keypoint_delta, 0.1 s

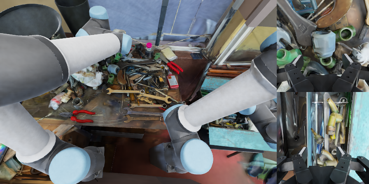R 627 729 226, 0 100 0, -7 0 -100, 60. L -168 578 548, 0 100 0, -51 0 -86, 78. Camera 706, 2 88 48, 100 -3 0

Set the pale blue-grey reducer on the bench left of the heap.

R500500500500500496500500505 L498511499498500496502500504
